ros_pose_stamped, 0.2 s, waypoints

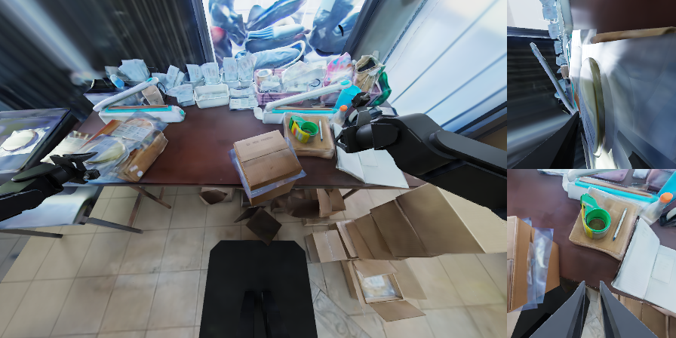R 526 -242 239, 55 15 -82, 27 -96 0, 19. L 531 619 131, 87 -14 -46, -46 6 -89, 36. Base. Camera 219 23 596, 50 1 -87, 1 -100 0
right_pose: {position: {x: 0.5264, y: -0.2422, z: 0.2388}, orientation: {x: -0.945, y: -0.128, z: -0.298, w: 0.041}}
right_gripper: {position: 0.0193}
left_pose: {position: {x: 0.5313, y: 0.6192, z: 0.1310}, orientation: {x: -0.559, y: 0.647, z: -0.398, w: 0.332}}
left_gripper: {position: 0.0364}
base: {forward: 0.0000, left: 0.0000, turn_left: 0.000}

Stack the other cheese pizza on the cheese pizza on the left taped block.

right_pose: {position: {x: 0.5270, y: -0.2421, z: 0.2385}, orientation: {x: -0.946, y: -0.120, z: -0.298, w: 0.039}}
right_gripper: {position: 0.0201}
left_pose: {position: {x: 0.5248, y: 0.6263, z: 0.1340}, orientation: {x: -0.596, y: 0.693, z: -0.307, w: 0.265}}
left_gripper: {position: 0.0404}
base: {forward: -0.0001, left: 0.0000, turn_left: 0.000}
